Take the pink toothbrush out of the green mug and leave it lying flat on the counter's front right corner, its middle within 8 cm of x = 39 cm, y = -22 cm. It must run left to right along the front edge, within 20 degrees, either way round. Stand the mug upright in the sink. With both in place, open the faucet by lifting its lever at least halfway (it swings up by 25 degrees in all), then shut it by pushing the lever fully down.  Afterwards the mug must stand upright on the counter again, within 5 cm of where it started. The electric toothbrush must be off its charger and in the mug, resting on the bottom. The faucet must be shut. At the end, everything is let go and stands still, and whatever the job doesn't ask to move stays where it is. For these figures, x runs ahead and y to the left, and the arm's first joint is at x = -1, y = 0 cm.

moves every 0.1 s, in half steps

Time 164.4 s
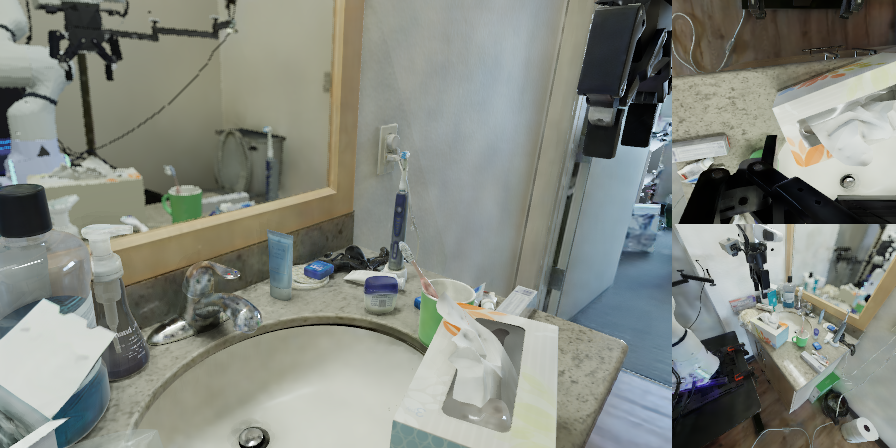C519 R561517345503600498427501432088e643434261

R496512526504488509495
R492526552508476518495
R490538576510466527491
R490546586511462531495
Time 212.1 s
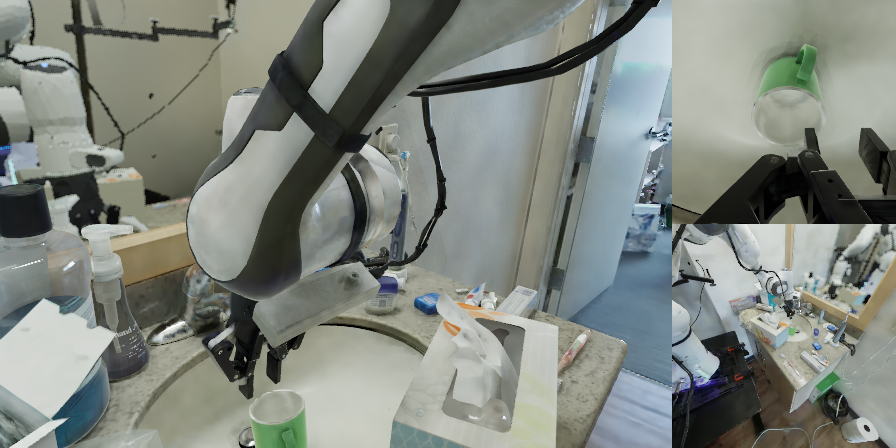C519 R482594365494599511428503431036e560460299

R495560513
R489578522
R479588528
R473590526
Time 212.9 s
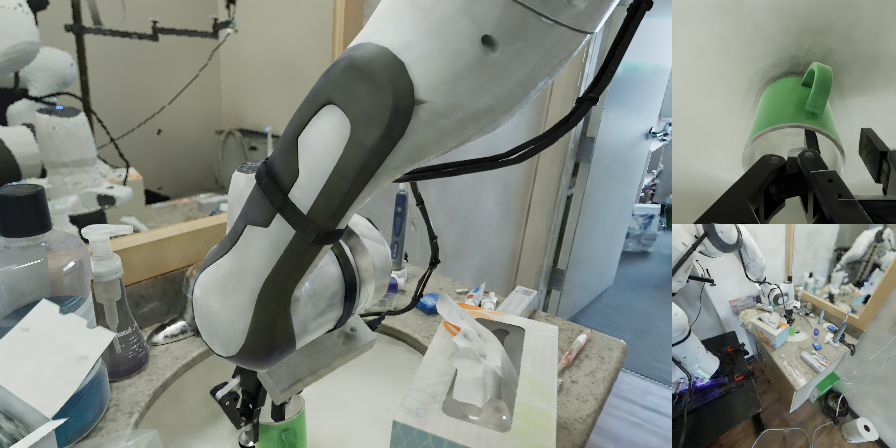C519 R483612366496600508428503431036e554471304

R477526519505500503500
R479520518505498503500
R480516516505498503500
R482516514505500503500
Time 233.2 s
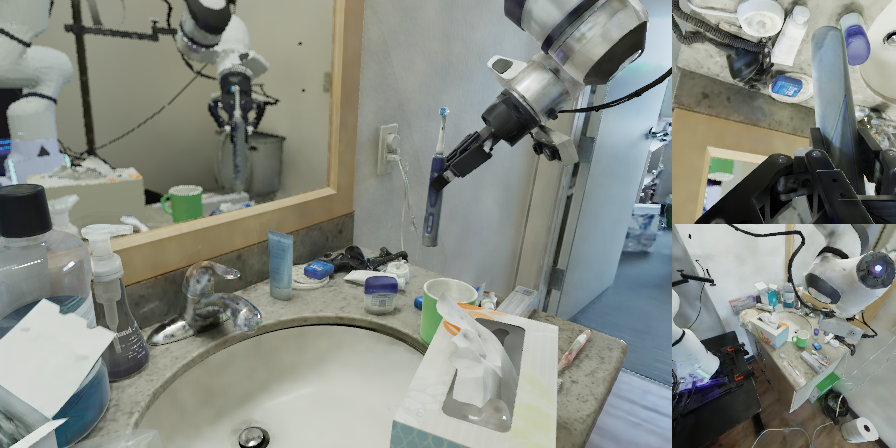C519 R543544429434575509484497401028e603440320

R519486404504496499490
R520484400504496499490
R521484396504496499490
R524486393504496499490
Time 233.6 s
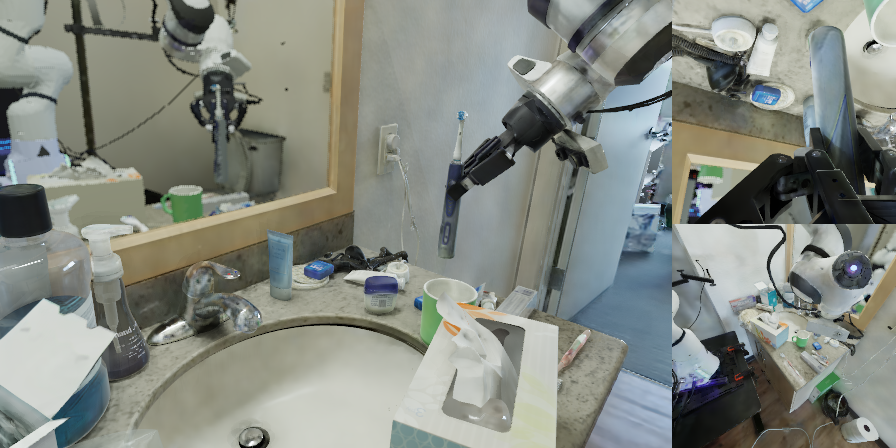C519 R548545418435575508484497401028e608436312

R518484406504496501490
R517484412506496501490
R513484421506496501490
R511486429506496499490
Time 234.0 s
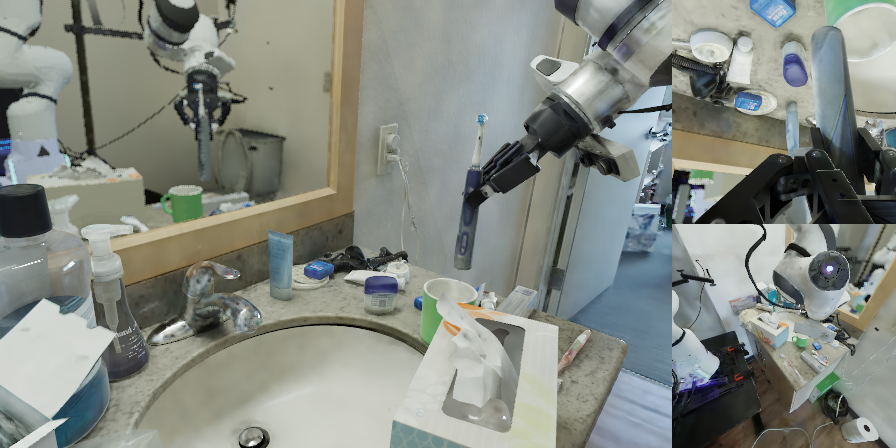C519 R552544408434575508484497401028e613432305

R507486436506496499490
R503486443506496499490
R501486451504494499490
R500488457504494499490
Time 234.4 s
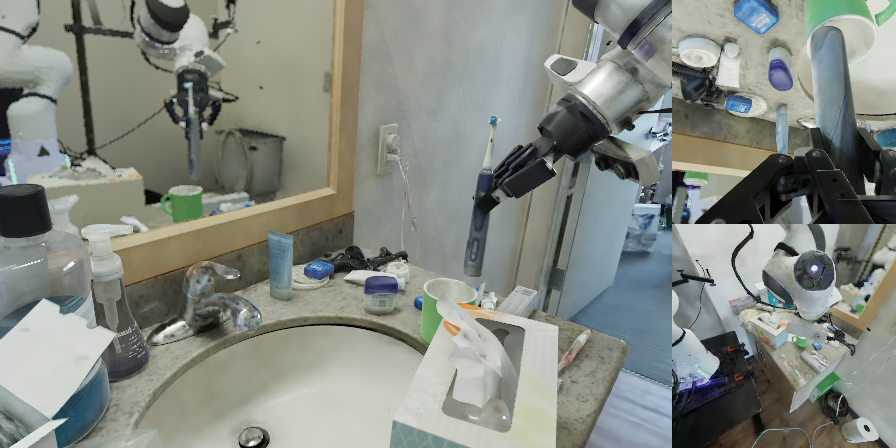C519 R553544403434575508484497401028e616431300

R499488461504496499490
R499488463506496499490
R499488463506496499490
R498488467506496499490
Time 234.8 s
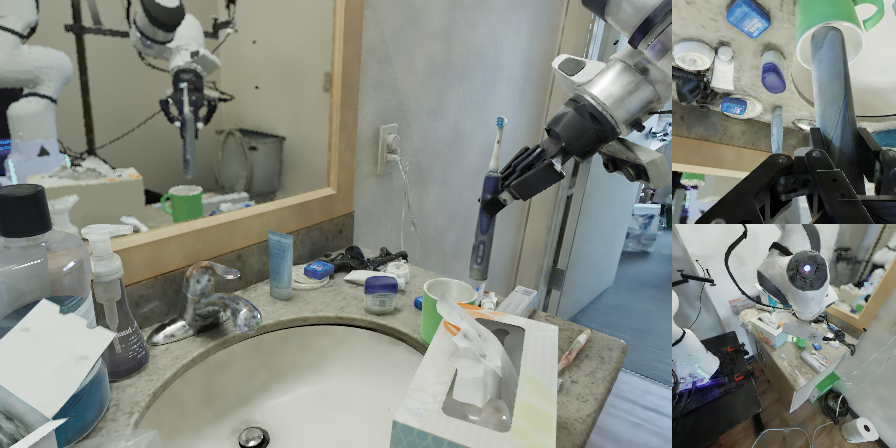C519 R555544400434575508484497401028e618430298

R494488474506496499490
R493488478504496499490
R490488481504496499490
R490490483504496499490
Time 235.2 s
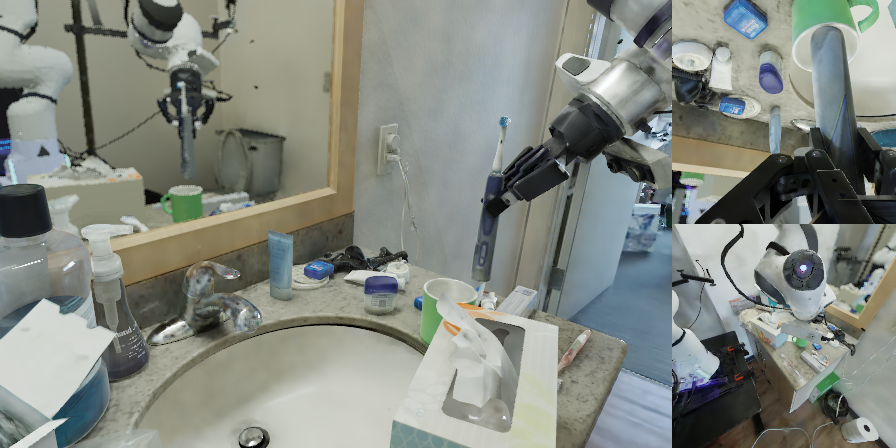C519 R555544399434575509484497401028e619430297

R490490483504496499490
R491490486504496499490
R495492488
R498496493
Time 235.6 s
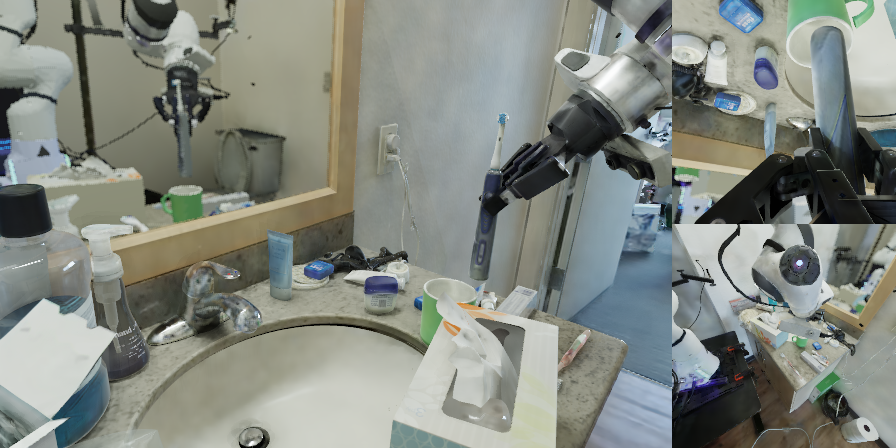C519 R554543397435575509486499401028e620429295

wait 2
R501504502
R501502504
R501502504
R501502504
R501502504
R501502504
R501502504
R501502504
R477508509
R452514513
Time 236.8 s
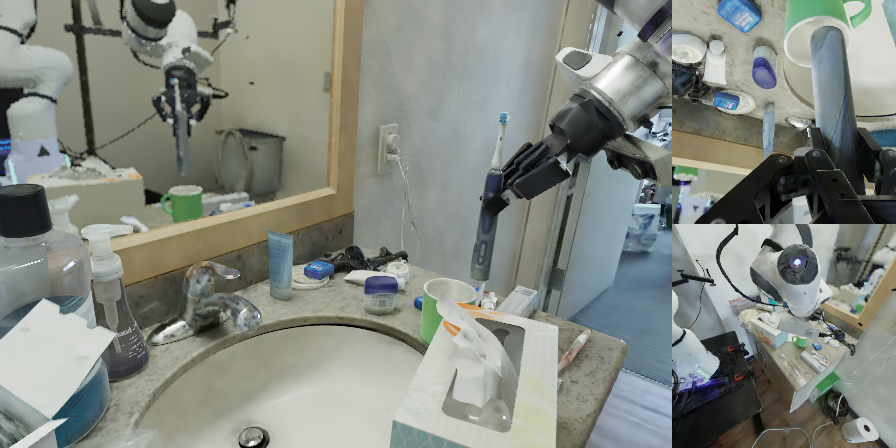C519 R553543396435575509486500401028e619429295

R443540513
R441564515
R457588515
R476596515
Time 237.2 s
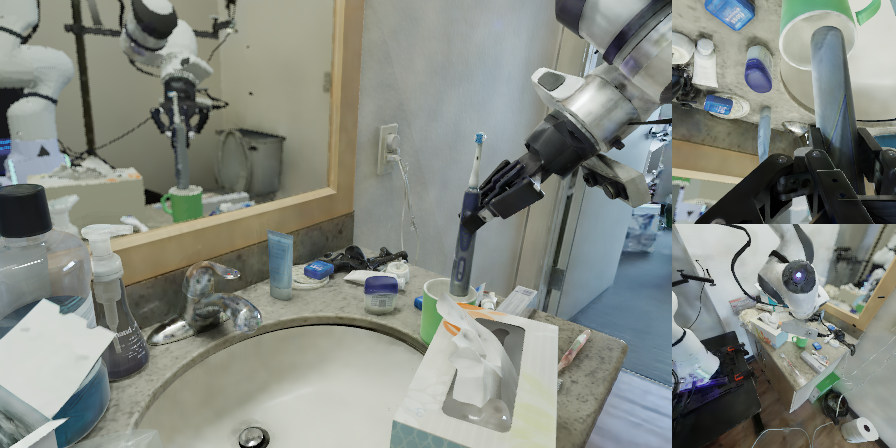C519 R547551396435575508487499401028e614431300

R488582516
R490568516
R488552516
R488540516
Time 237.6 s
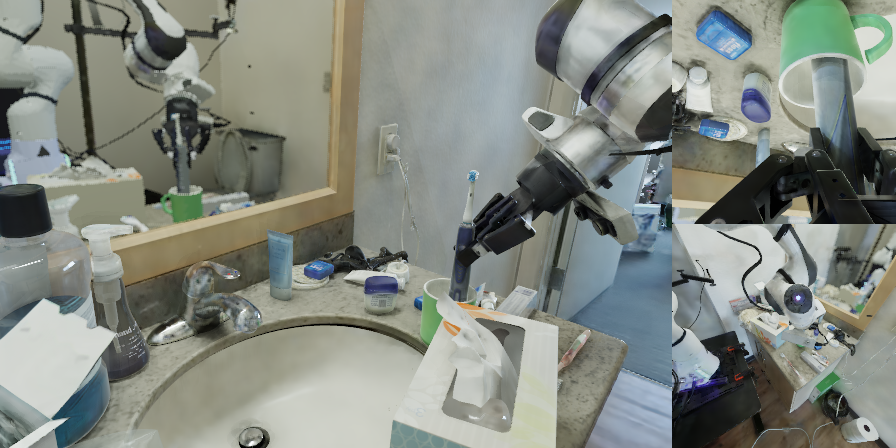C519 R547562396435576508487499401028e608434307

R488532514
R489526512
R489522512
R489514512
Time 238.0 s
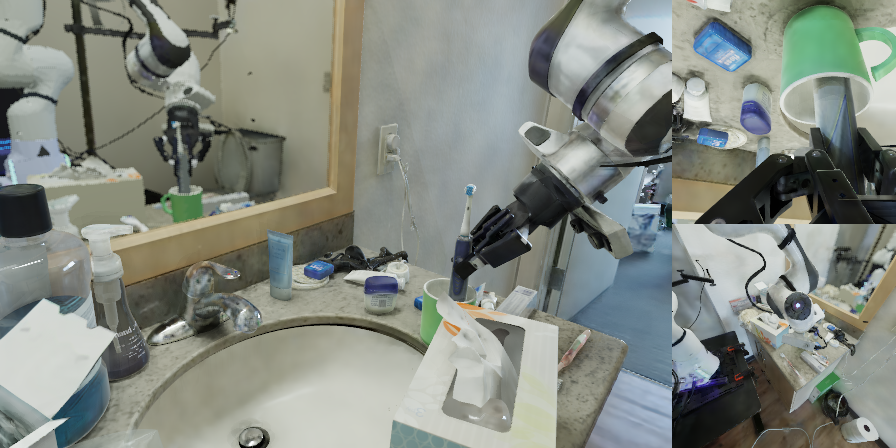C519 R547566397435576508487499401028e606435310

R489514512
R489514510
R489516510
R491516510
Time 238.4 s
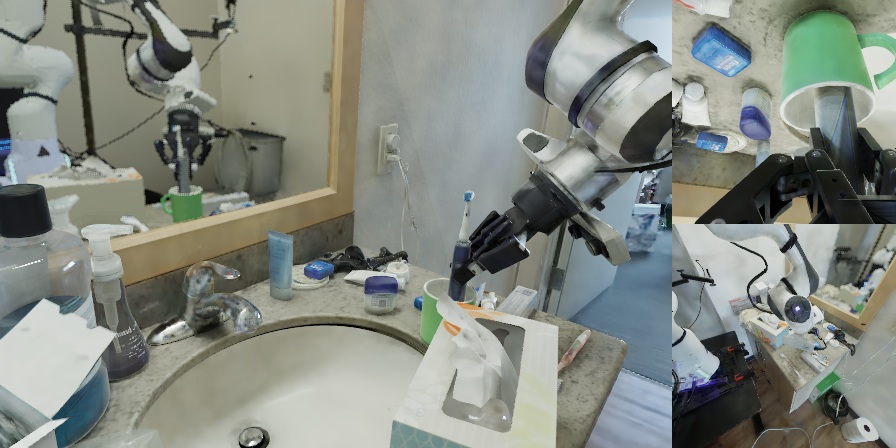C519 R547569397435576508487499401028e605436311

R491510510
R491506510
R491500510
R491500510
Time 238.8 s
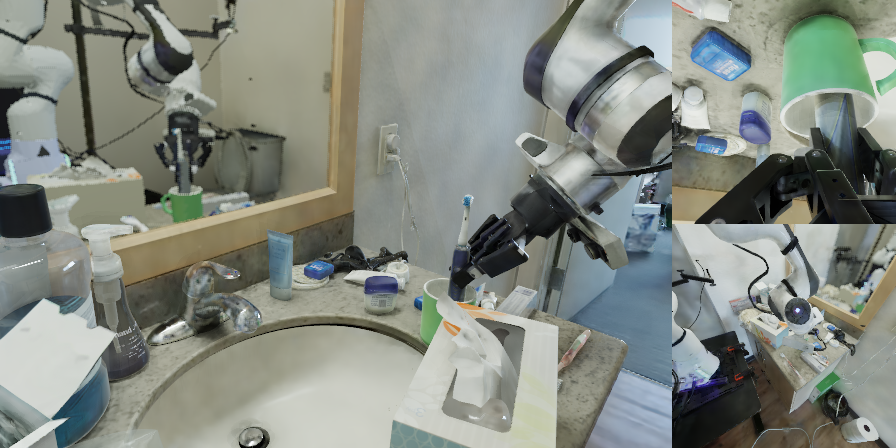C519 R547570397435576508487499401028e604436312

R491500510
R492500508
R494500509
R497500505
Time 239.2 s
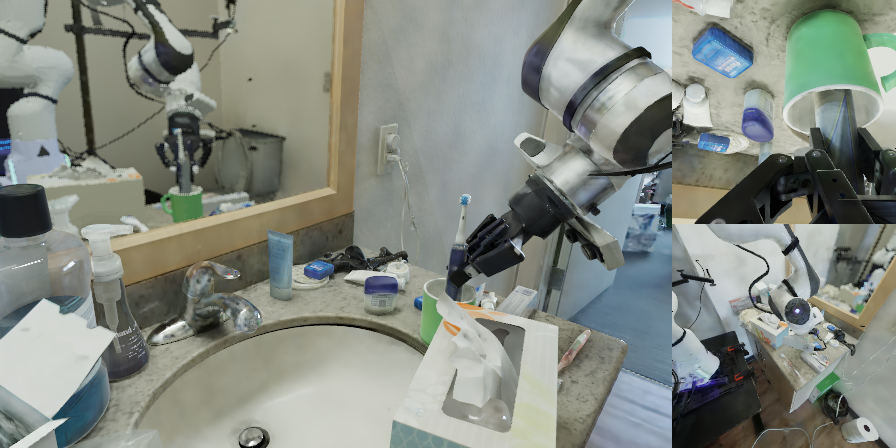C519 R546570397435575508486499401028e604437313

R499500504
hold
hold
hold
hold
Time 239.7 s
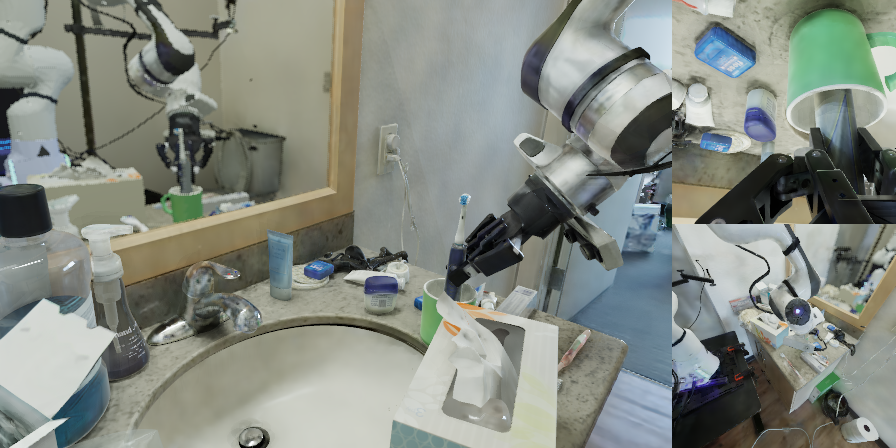C519 R546570398435575509486499401028e604437313

R500500498500500500532
R500500498500500500532
R500500498500500500531
R500500498500500500523
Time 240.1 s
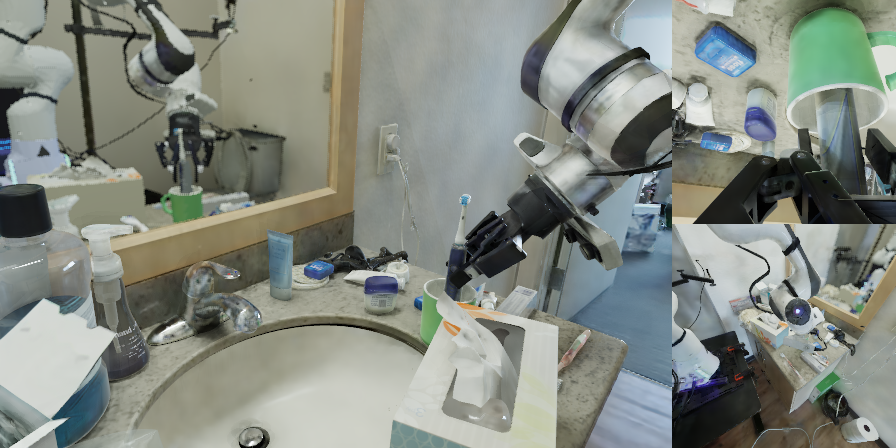C519 R546570398434575509486500401049e604437313

R500500498500500500515
R500500498500500500506
hold
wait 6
R524472493500500500509
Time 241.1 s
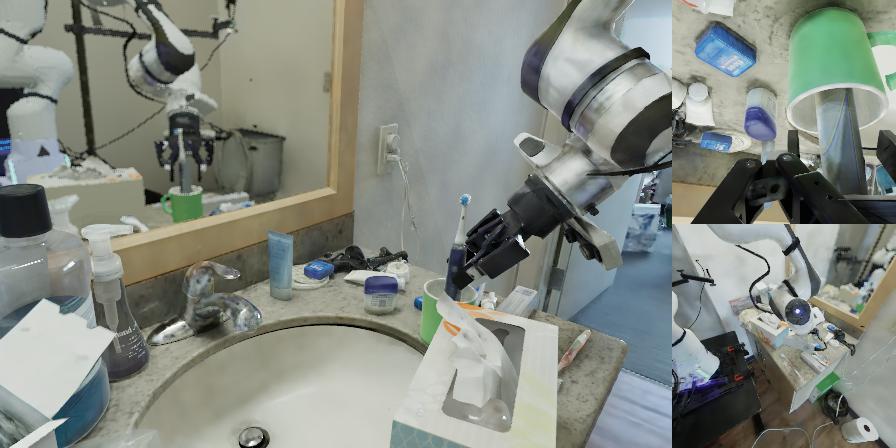C519 R546569398434575509486500401061e604436312

R549444491500500500509
R571418486500500500516
R585400481498500501509
R587390471495500503517
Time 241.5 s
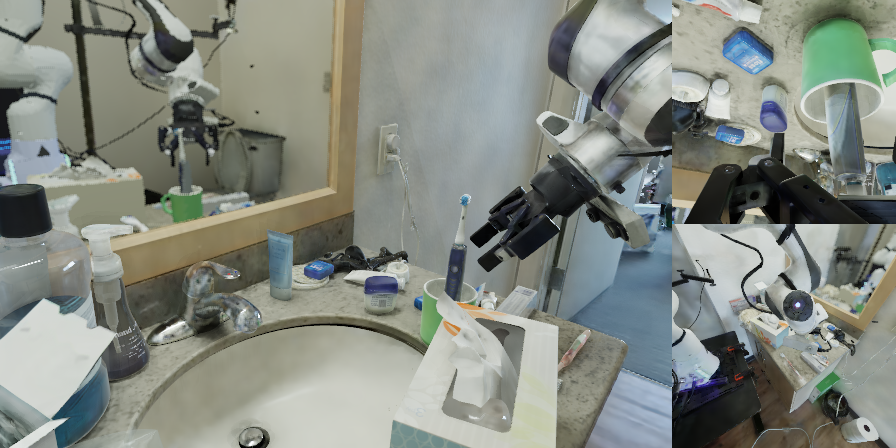C519 R555561400436576511486503401079e610433307

R585388463493500504510
R558420463493500504508
R533450465493500504500
R512480466491500502500
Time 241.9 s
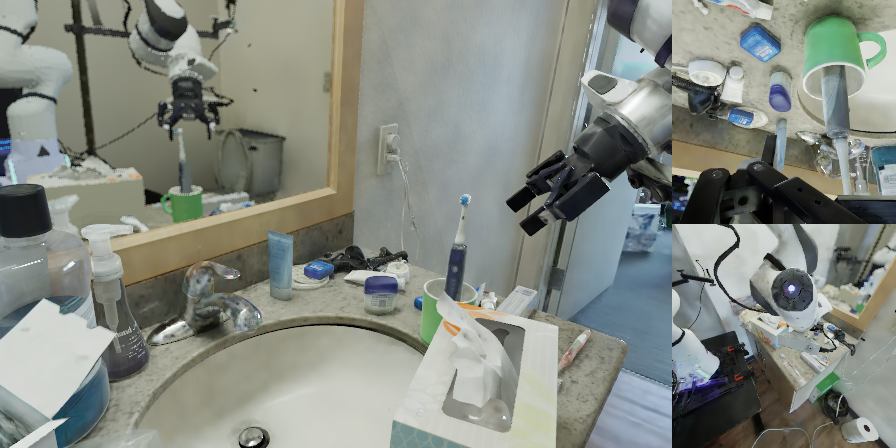C519 R564549399435575512485504401088e619430298

R503498472490498500500
R499504477490498500500
R499500485494500501500
R500496492
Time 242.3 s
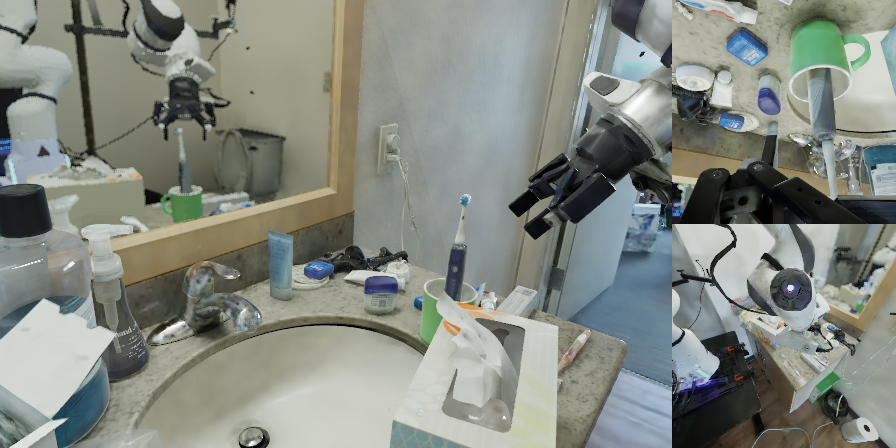C519 R564549396435575509486500401088e620430297

R501494496
R500494498
R500496500
hold
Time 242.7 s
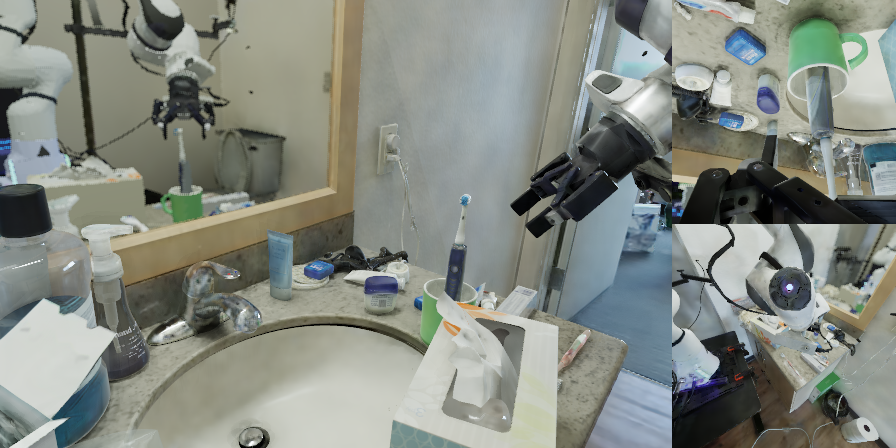C519 R564549396434575509486499401088e621430296

hold
hold
hold
hold
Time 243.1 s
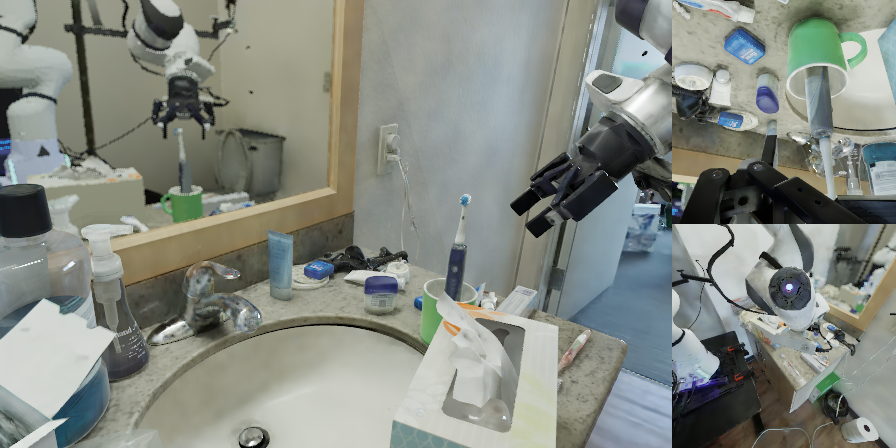C519 R564549395434575509486499401088e621429296

hold
hold
hold
hold
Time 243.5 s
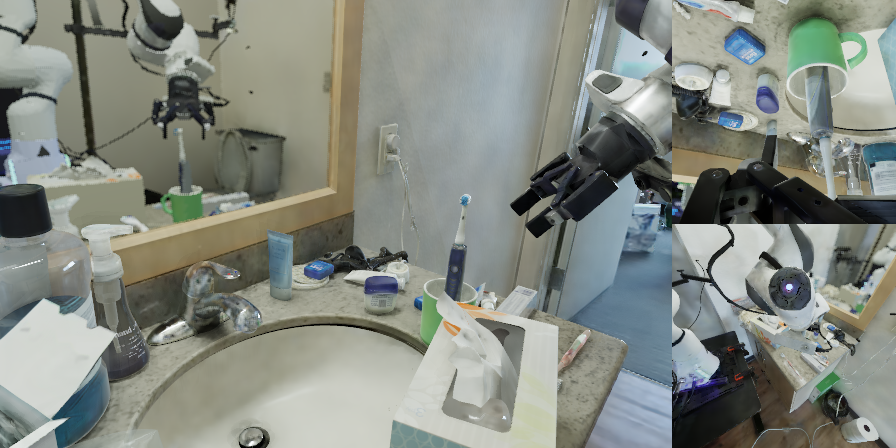C519 R564549395434575509486499401088e621429296

hold
hold
hold
hold
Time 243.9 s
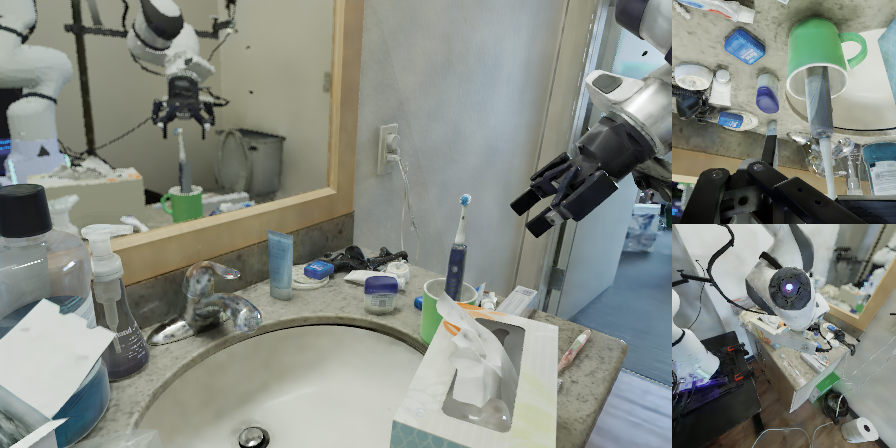C519 R564549395434575509486499401088e621429296

done
